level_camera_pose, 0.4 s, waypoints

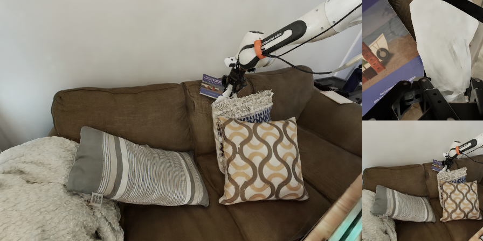R 304 410 907, -14 98 16, 72 21 -66, 42. Camera 947, 3 57 82, 100 -5 0
R576603477486598516572521434042

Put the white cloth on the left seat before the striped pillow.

R576594476486598515572520434003
